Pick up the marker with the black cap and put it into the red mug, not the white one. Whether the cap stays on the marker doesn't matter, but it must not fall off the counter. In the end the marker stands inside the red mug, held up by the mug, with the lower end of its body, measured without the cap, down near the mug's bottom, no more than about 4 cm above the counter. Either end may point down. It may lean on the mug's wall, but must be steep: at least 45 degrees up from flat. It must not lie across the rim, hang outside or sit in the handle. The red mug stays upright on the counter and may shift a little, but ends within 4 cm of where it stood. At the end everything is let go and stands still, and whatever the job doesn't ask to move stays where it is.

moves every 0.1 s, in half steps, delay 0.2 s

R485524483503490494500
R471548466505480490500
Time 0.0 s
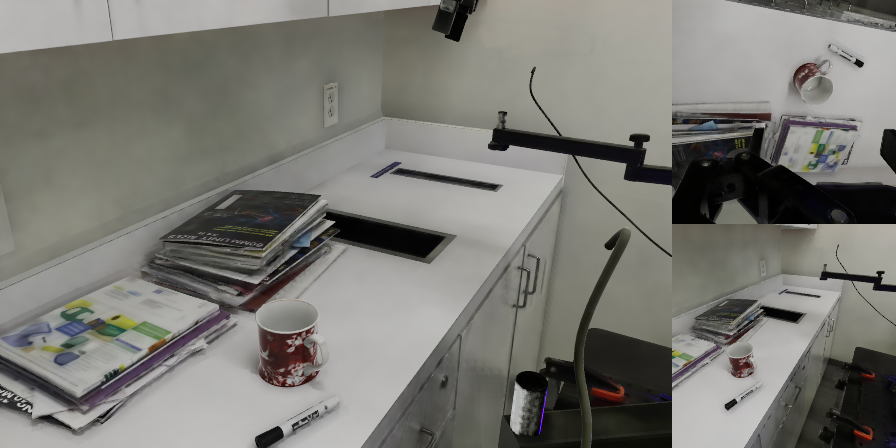C523 R534522453470595492466482408088e630459366

R445584440510466481500
R428610426516454475500
R415626417518448470500
R411632415519444468500
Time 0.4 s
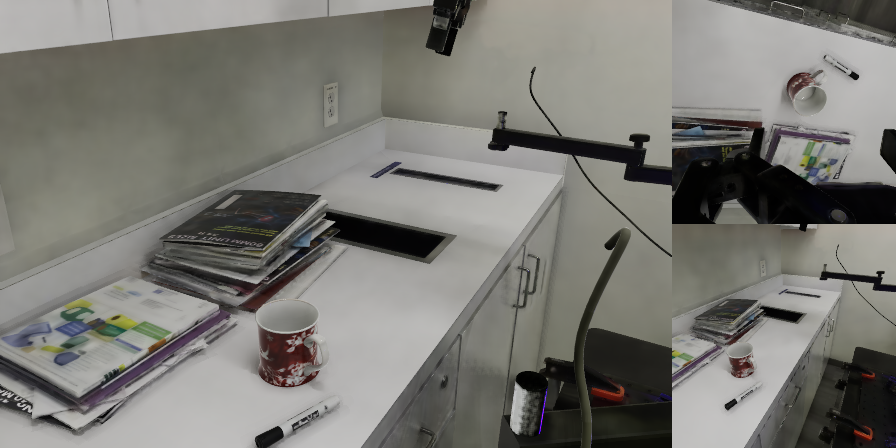C523 R530529447476597490474484405088e628458367

R409630417519444468500
R407628419519442468500
R407626421518442470492
R405626423518442470492
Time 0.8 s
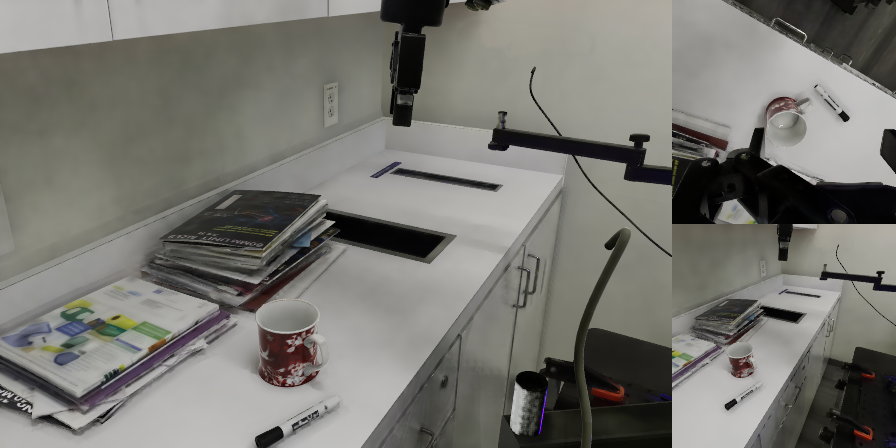C523 R517548432494600494498494400088e618456371

R404628426518442470490
R402628430517442468500
R398628432515444469494
R394632434515444469500
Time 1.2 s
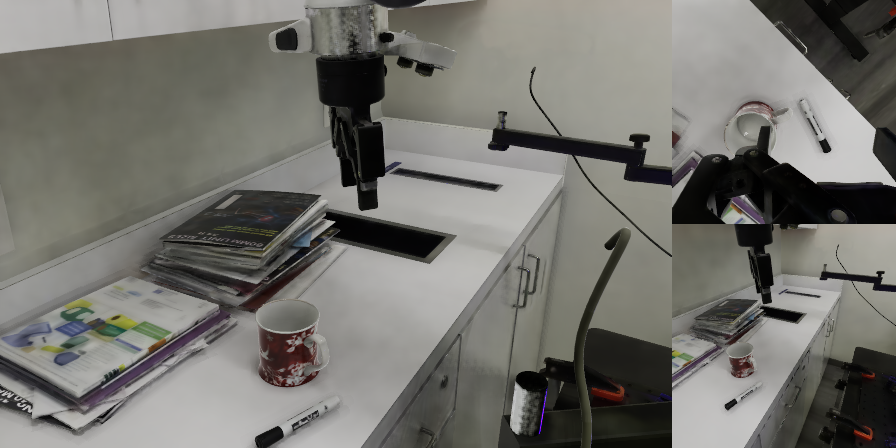C523 R505567418510599503526501403078e601455375

R397640440515444469495
R399646444515444469500
R412648455512460477500
R421646464509474485500
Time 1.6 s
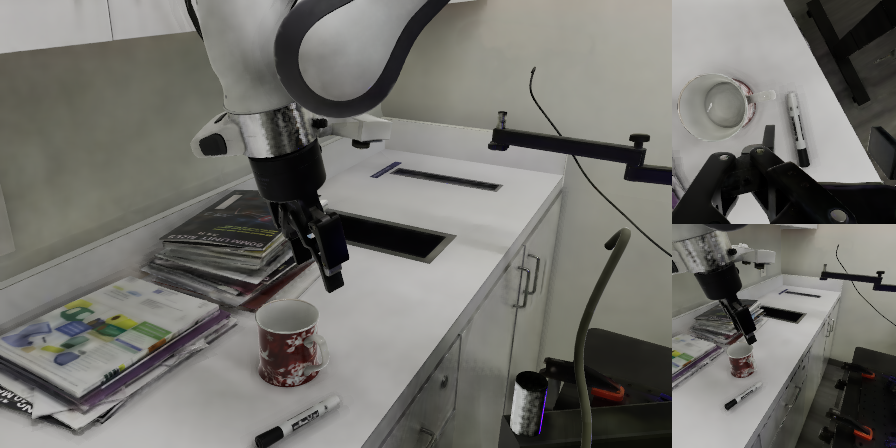C523 R493586406524596516552501415072e578459377

R442630483505488494500
R458610497504496498500
R472580506
R479554510
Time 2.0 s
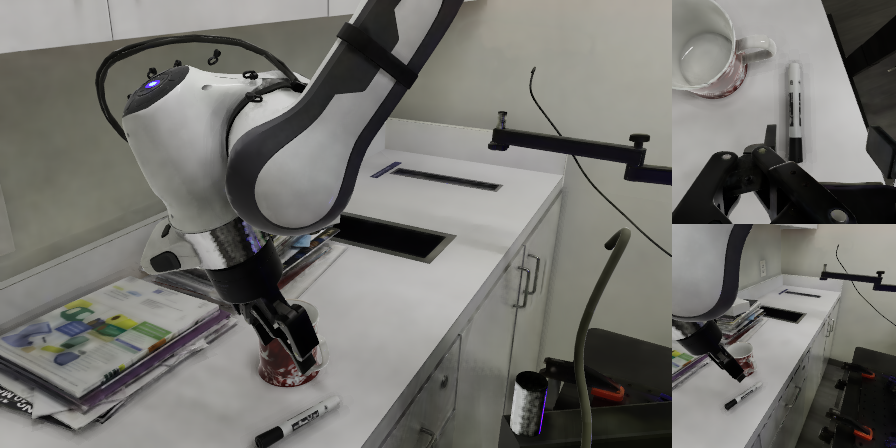C523 R485608399529593523565498424071e558469377

R483526511504502504500
R485508511504502504500
R487498511504502506500
R487496509504502506500
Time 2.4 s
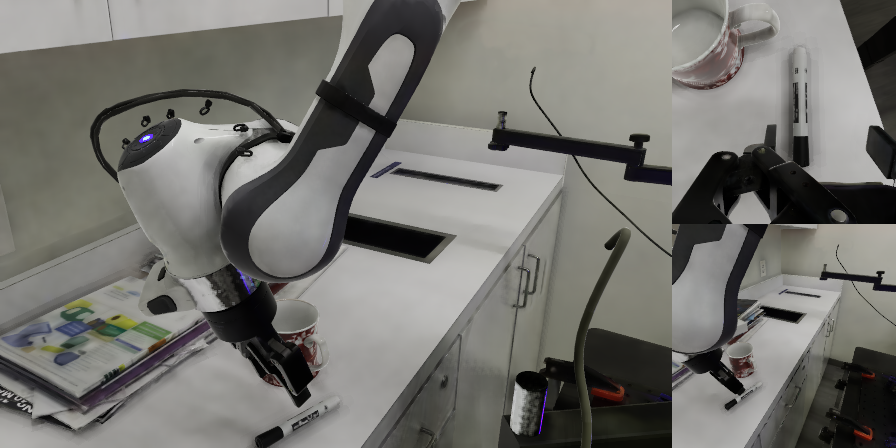C523 R484617399530593522565497424071e551475378

R489496509504502504500
R491496509
R493498509
R494498504
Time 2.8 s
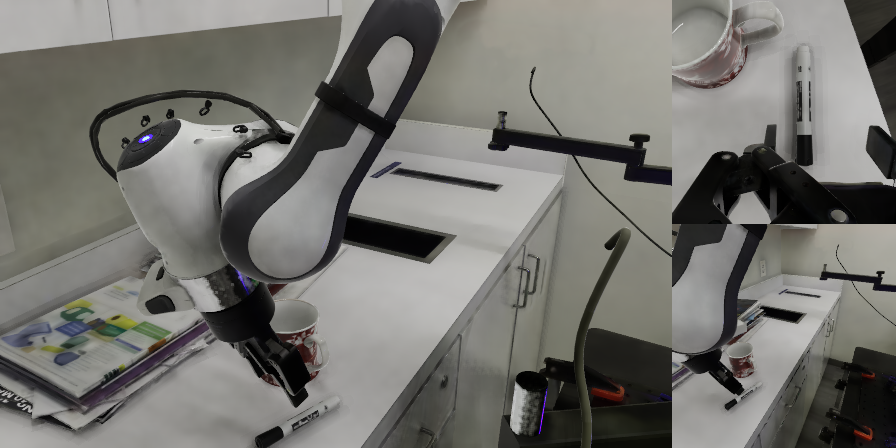C523 R483617399530593523565498424071e551475378

hold
hold
hold
hold
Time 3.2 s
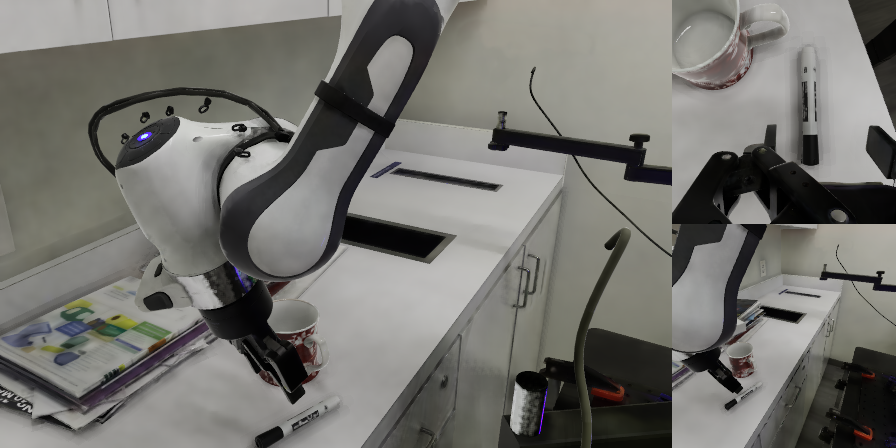C523 R482617400529593524564500423071e551475378

R502522500500498500489
R506542502500496500489
R510562505500494500475
R514570505500494500484
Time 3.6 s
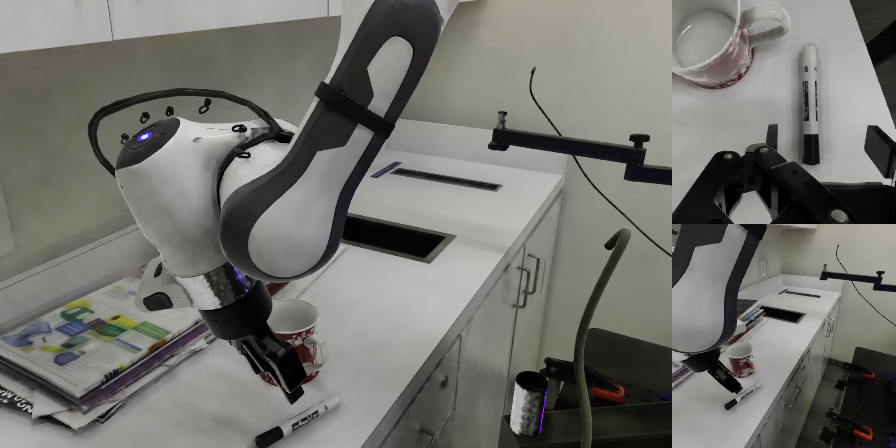C523 R482617400529593524565500424065e551475379

R514566505500496498485
R514552503500498498494
R510538503500498500491
R506528503500498500491
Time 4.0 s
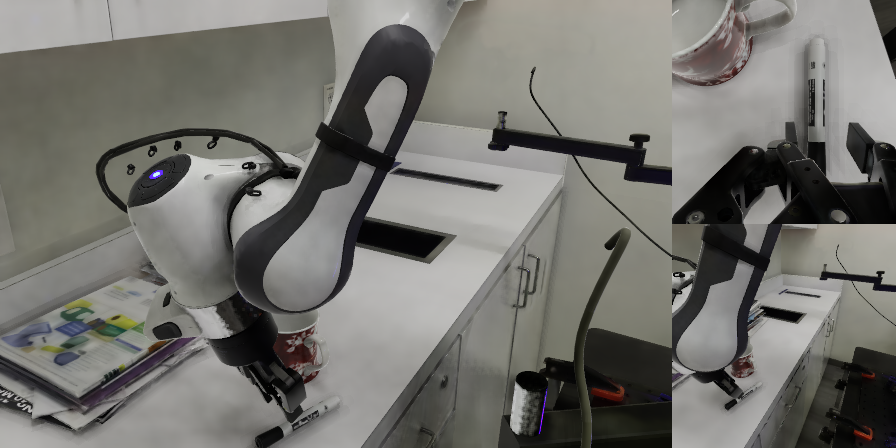C523 R483627401528593525567500425044e547479379

R504522504500500500493
R506520503
R504518502
R504520502
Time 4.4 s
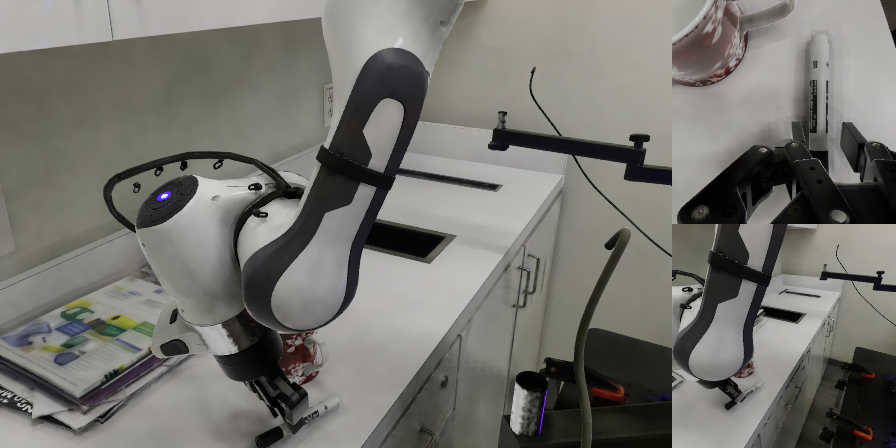C523 R484631402528593525567499426035e545482380

R504520502
R502516502
R502512502
R500506502
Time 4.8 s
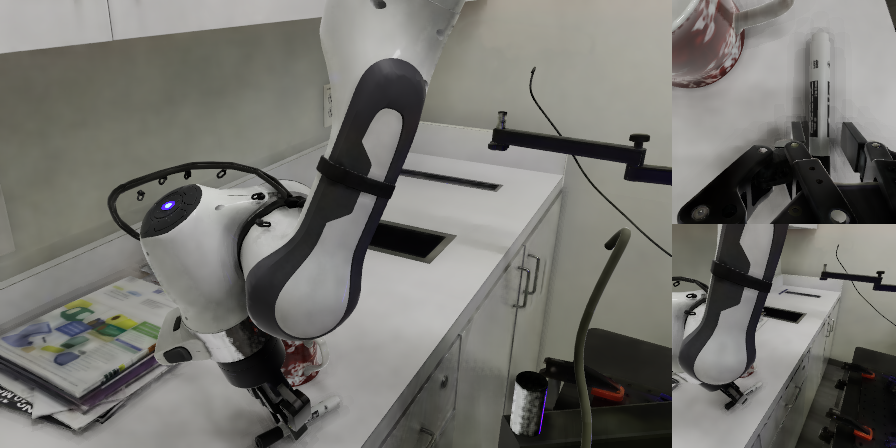C523 R485634402528593525567499426035e544483380

hold
hold
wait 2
R500502500500498500466
R500502500500498500466
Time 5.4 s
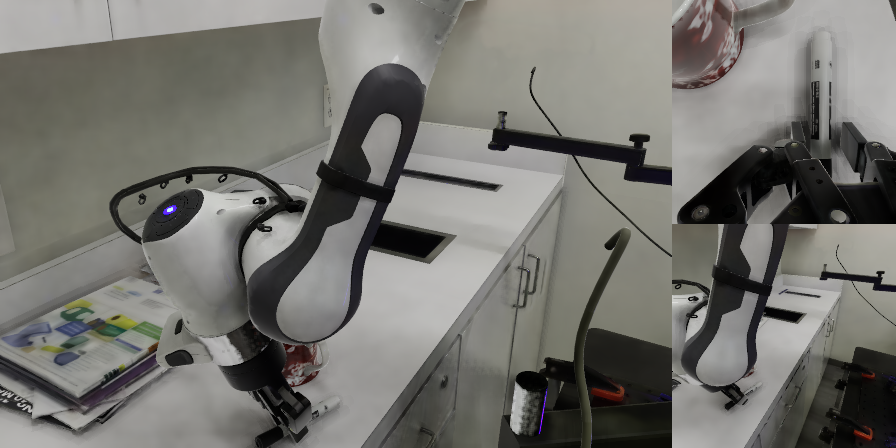C523 R485635402528593525567499426035e543483380

R500500500500500500468
R500500500500500500477
R500500500500500500486
R500500500500500500486
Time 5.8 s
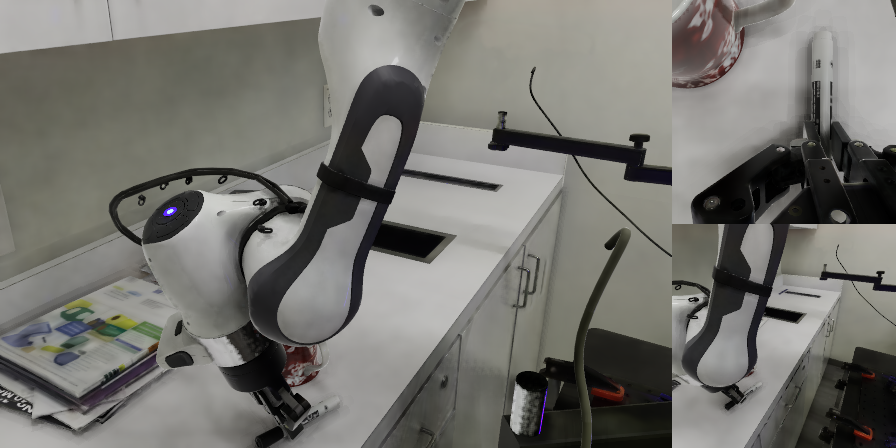C523 R485635402528593525567500426015e543483380

R500500500500500500486
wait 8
R502474496495500506490
R503448492489500513490
R507412489476500526490
R519378488465498535490
R530356494455496542490
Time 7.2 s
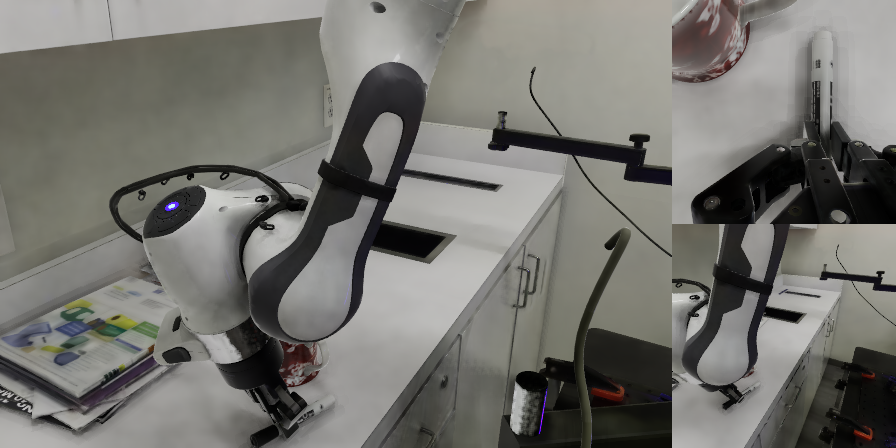C523 R483633402524594524567501426015e545481381

R538344501453496544490
R539344511454494546490
R538352517458492546490
R528364528460492547490
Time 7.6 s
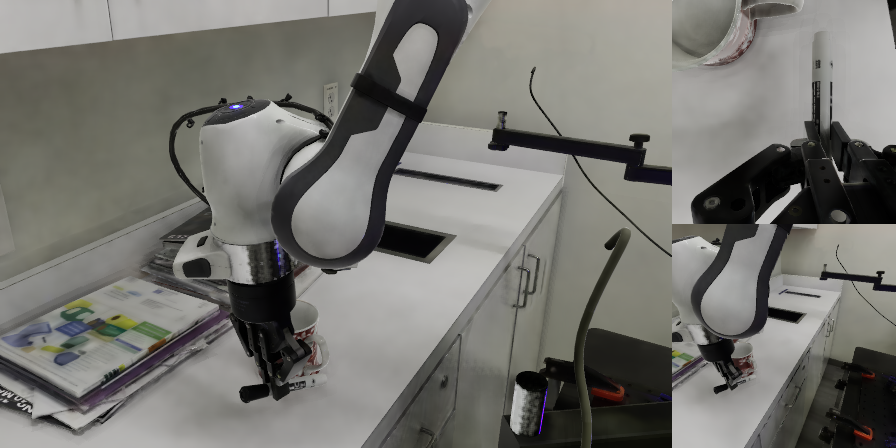C523 R481617401505600503566499425015e559470385

R519376537462492547490
R508396550462492547490
R501412556462490547490
R489432559460490547490
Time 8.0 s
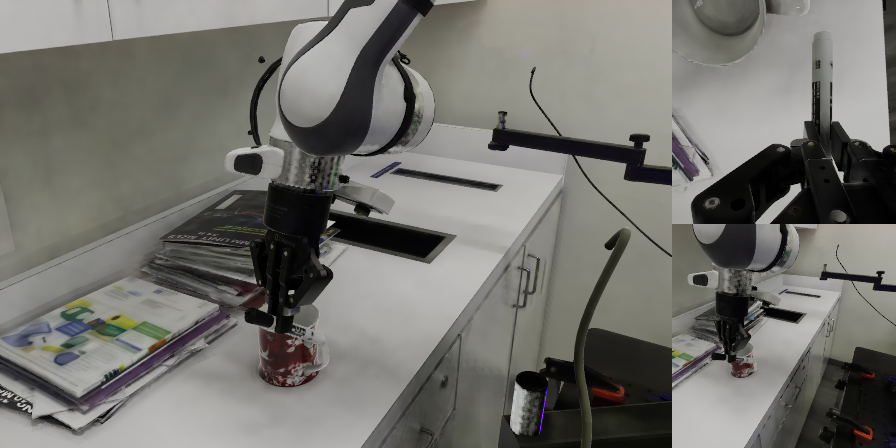C523 R481598407481596481566498425015e576461385

R473446564458490550490
R465462563460490547490
R459478562462490547490
R458494552467492541490
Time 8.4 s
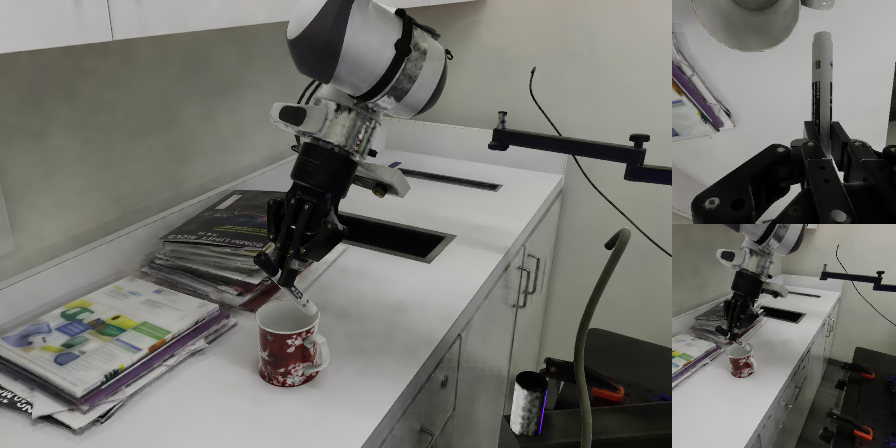C523 R481589417461584463567498426015e581460388

R457502544471492537490
R456506532480494528490
R456504522488494521490
R465496511493494515490
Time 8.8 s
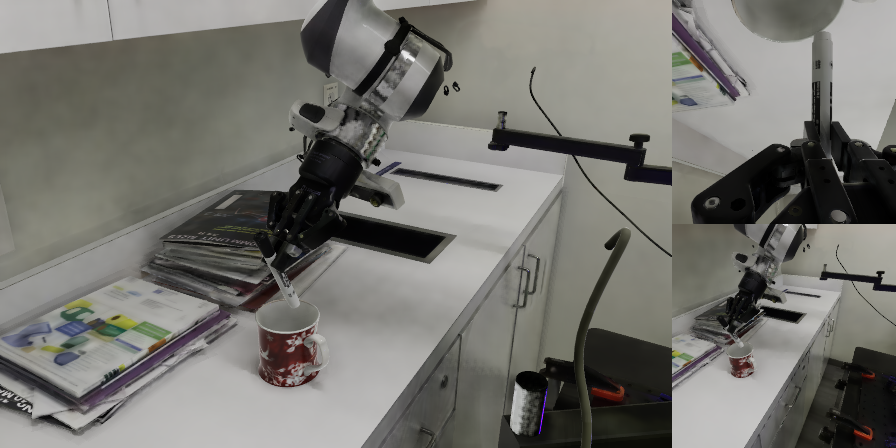C523 R478589425449571451568497427015e578464398

R472488502495494512490
R482482497497496512490
R488480495497496510490
R490480495497496510490
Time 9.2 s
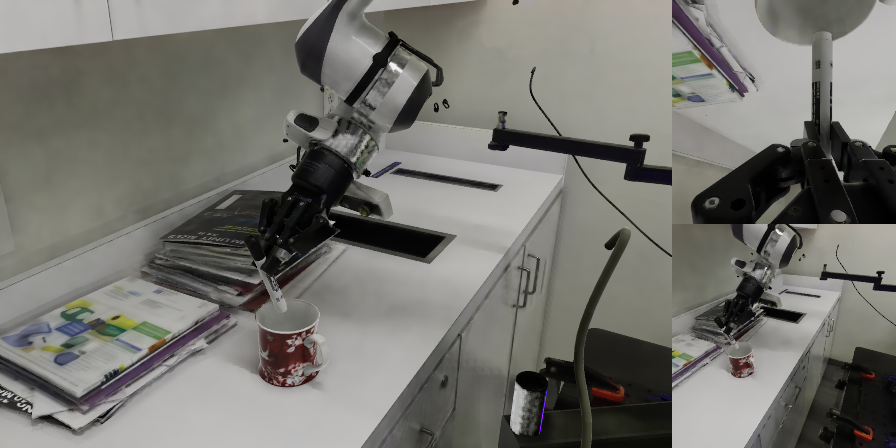C523 R474591428447567448568497427015e575467403

R492480495497496510490
R494484497499496510490
R498490498498498506490
R500494500
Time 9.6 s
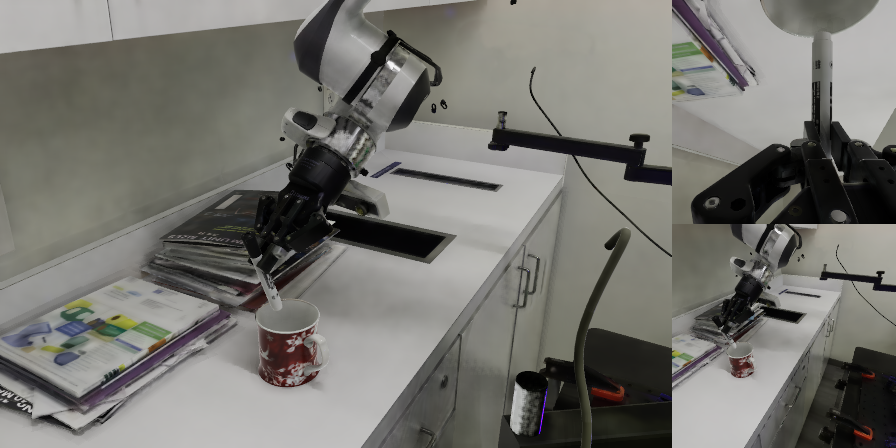C523 R473590427446566447569498428015e574467403

hold
hold
hold
hold
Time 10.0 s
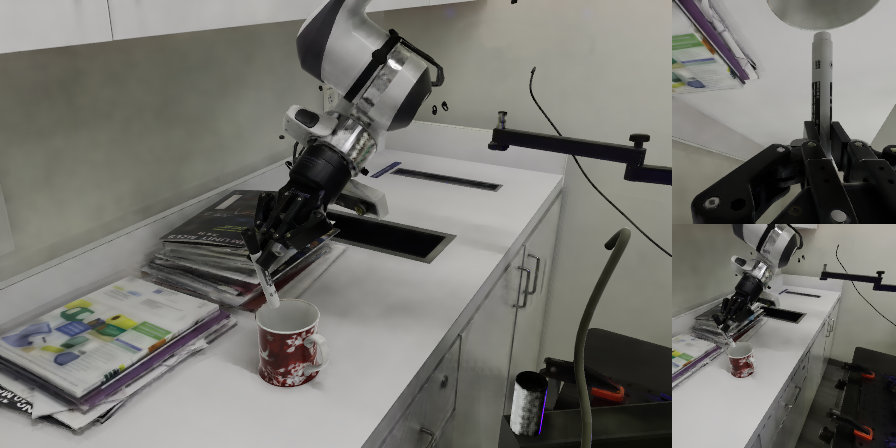C523 R473589427445564446570500428015e575467404

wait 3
R504518504
R509536509
R515562513
R520582518
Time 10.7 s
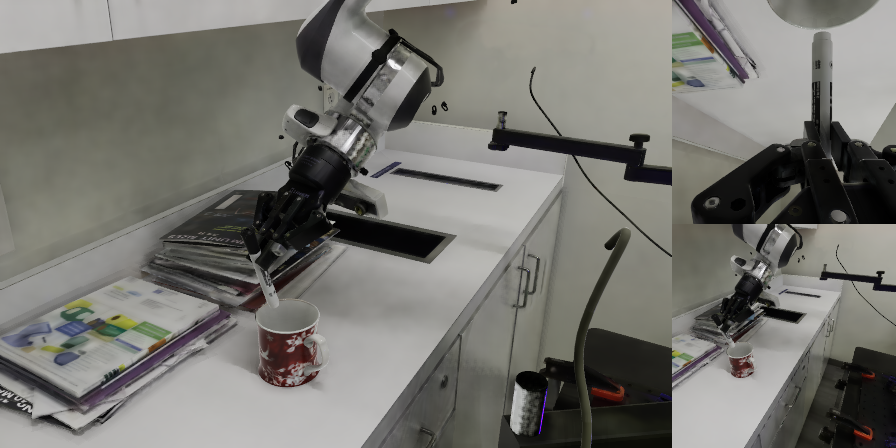C523 R473589427445564446570500429015e575468404

R520598524
R520604528
R514596529
R510586527
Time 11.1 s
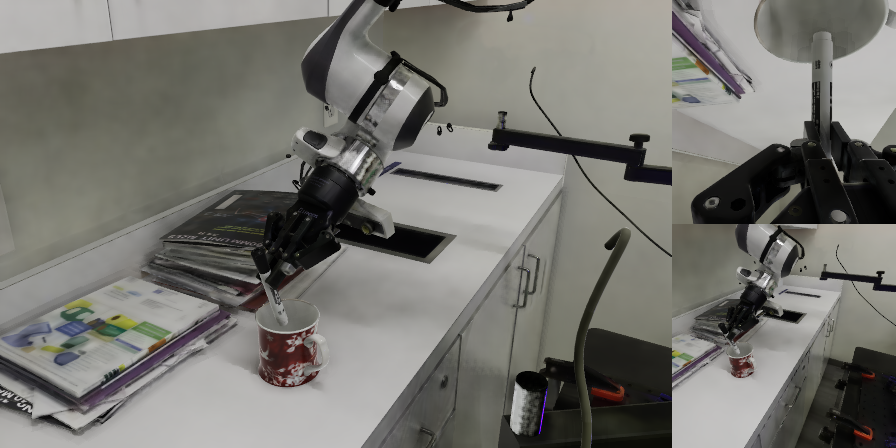C523 R476598428445563445570499429015e573471408

R506572526
R504560522
R502546520
R501536518
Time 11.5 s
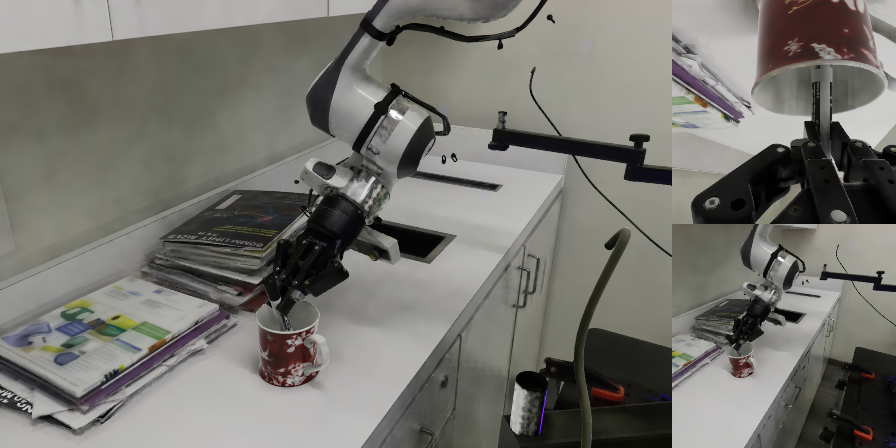C523 R478609431445563445570498429015e570476414

R501526514506500500490
R501520512506502500490
R501516512506502498490
R501514510
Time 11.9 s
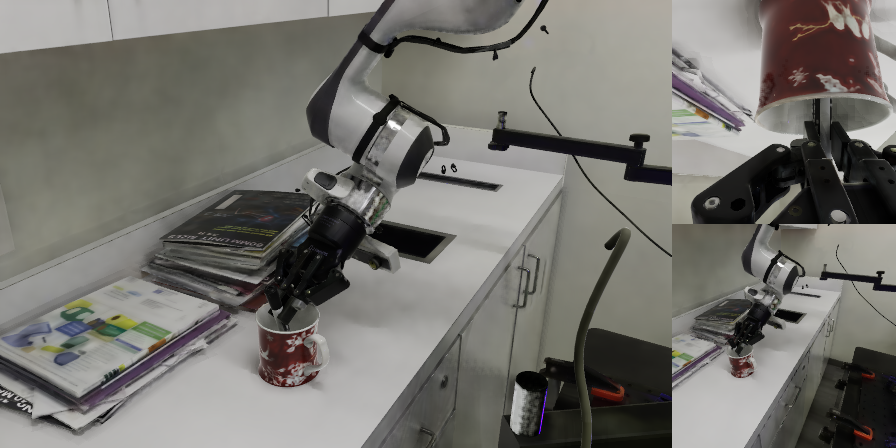C523 R478612431445562445570499429015e569479417

R501514510506500498525
R503514508506500498525
R500514506504500498525
R500512504502500498516
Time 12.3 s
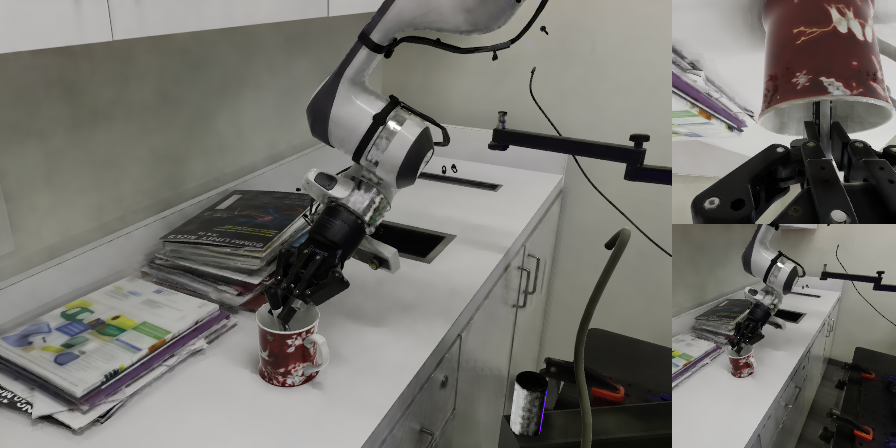C523 R478613432445563445570499428019e569479417

R500508500502500498508
R500506500
hold
hold
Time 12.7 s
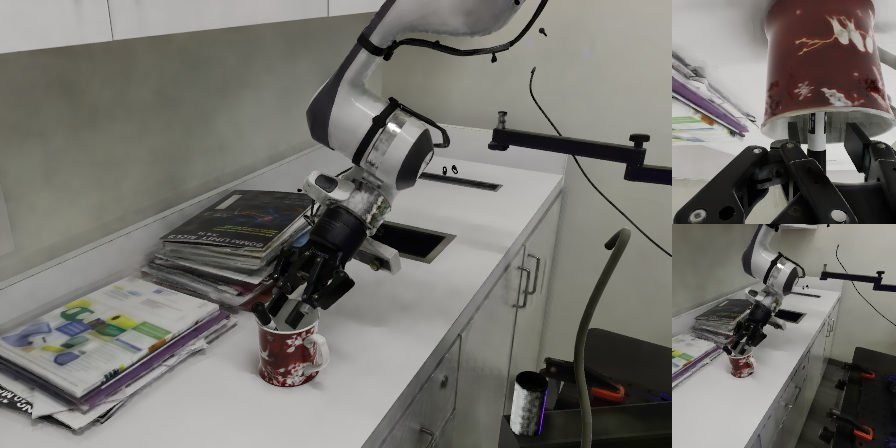C523 R479614433445564446570500428040e568479417

hold
hold
hold
hold
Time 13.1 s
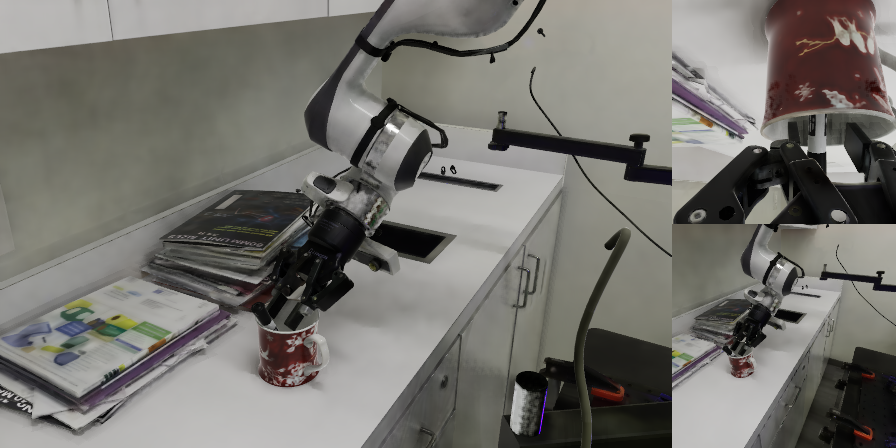C523 R479614433445564447570500428040e568479416

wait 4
R509482507
R517464515
R533434529500500500511
R545406538498498500511
R553396536496498500513
R557400529496498496505
R551422514496498494506
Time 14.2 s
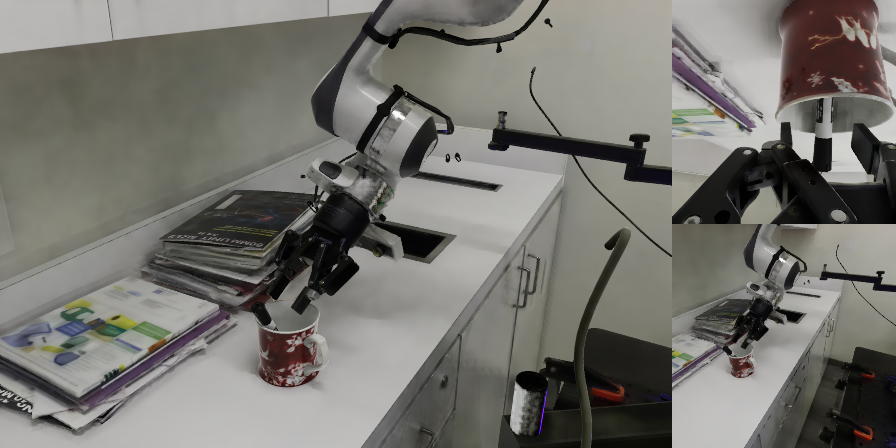C523 R480608438444564448569502428051e570477415

R546444500494498495500
R535466489494498495500
R529480484494498495500
R525488484493498493500
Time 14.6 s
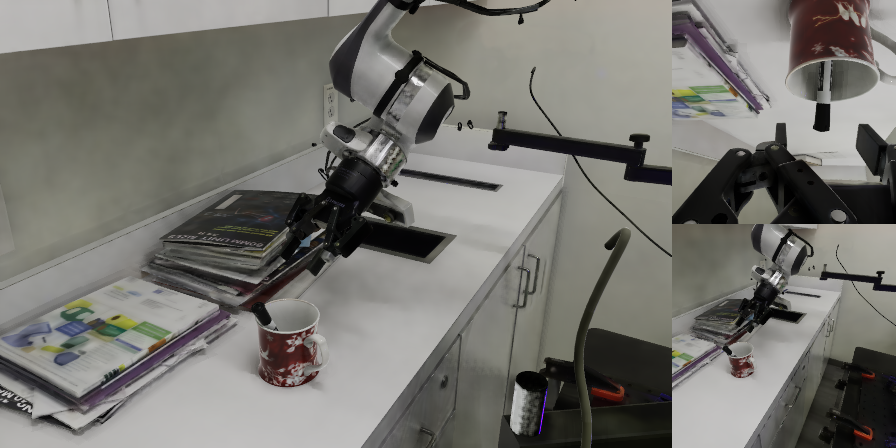C523 R484598444443564449569504428058e575472412

R523490484493498493500
R523490484494498495500
R521488484494498495500
R519488488496500494500
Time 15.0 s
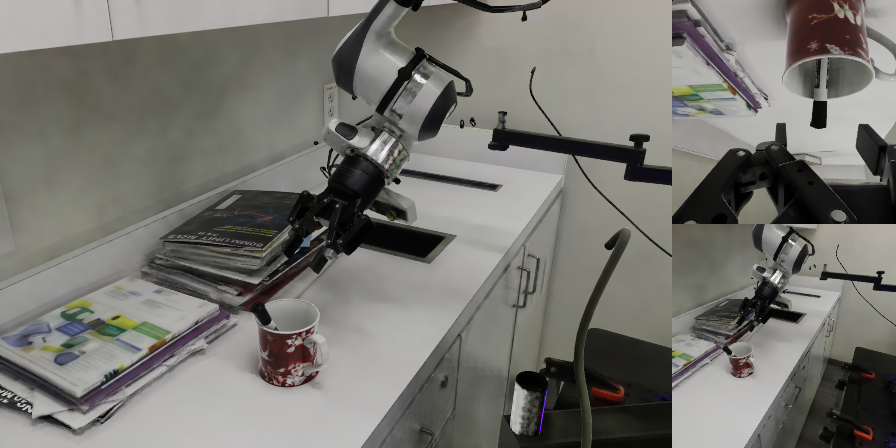C523 R485597444443564448569503428058e576471411

R513490493
R508492495
R502496496
hold
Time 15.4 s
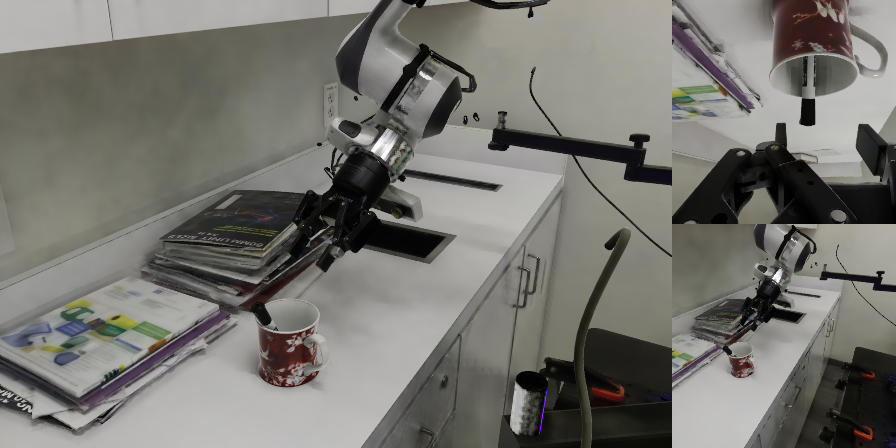C523 R488596442445564447570500428058e577470410

R496502500
R496504502
R496504502
R496504504
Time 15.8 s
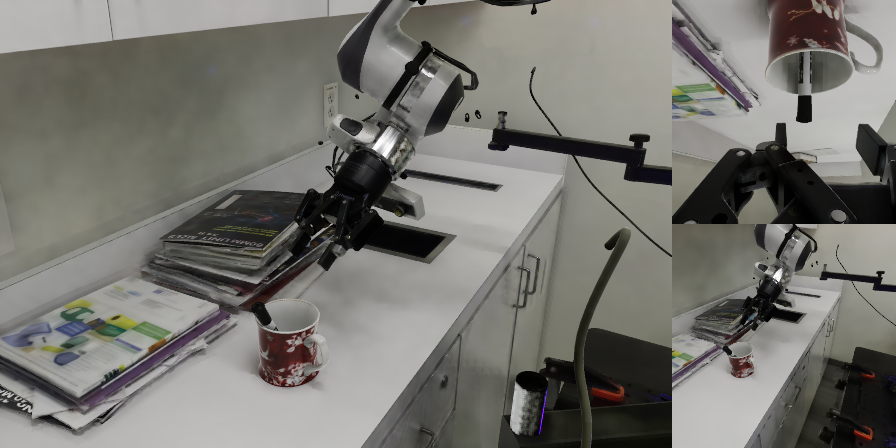C523 R488595441445564446570499428058e577470410

R496504504
R496504504
R496504504
R496504504
R496504504
R496504504
R496504504
R496504504
R496504504
R498502502
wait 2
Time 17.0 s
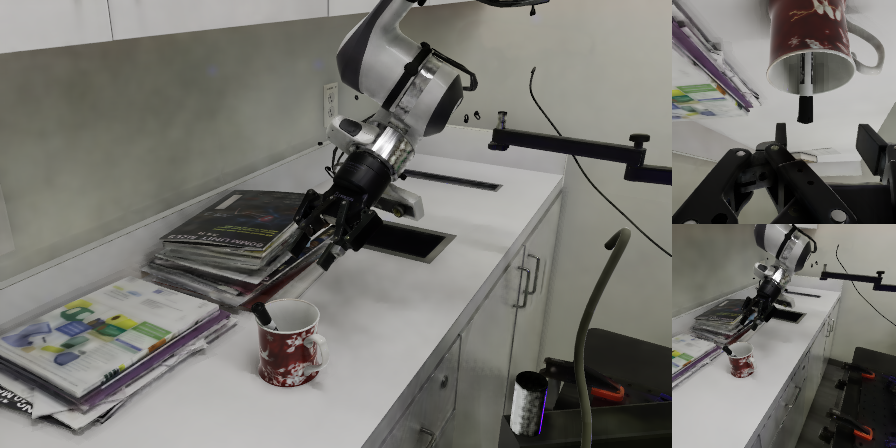C523 R488595442445564446570499428058e577470410

hold
hold
hold
hold
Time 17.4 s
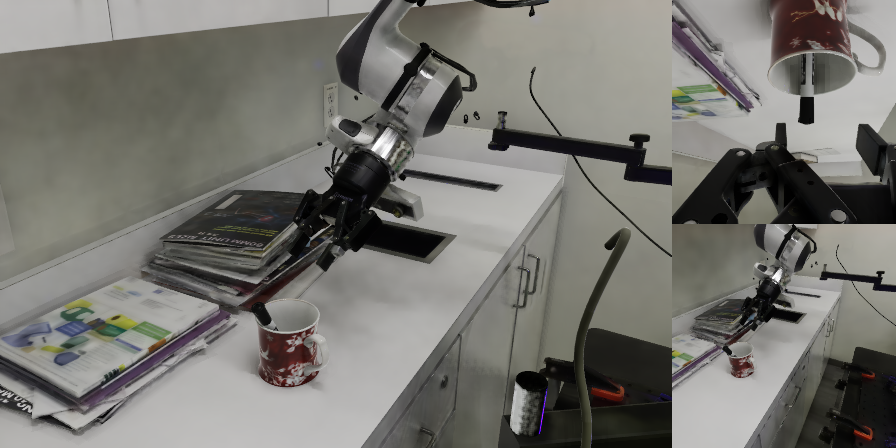C523 R488596442445564446570499428058e577470410

hold
hold
hold
hold
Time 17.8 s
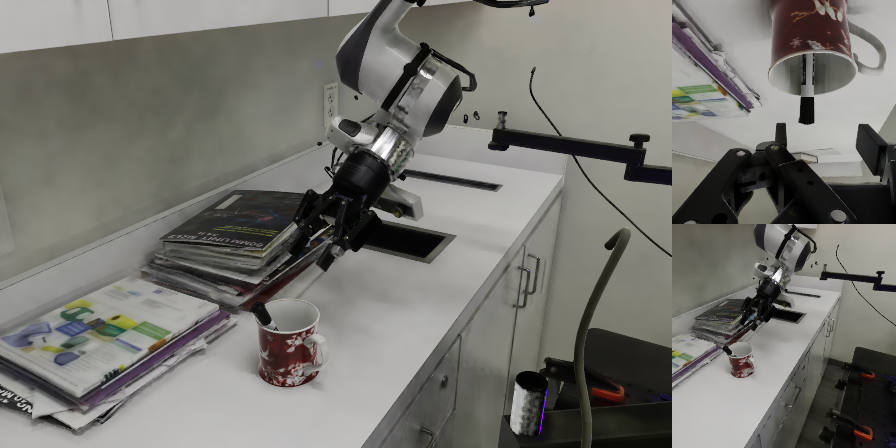C523 R488596442445564447570499428058e577470410

hold
hold
hold
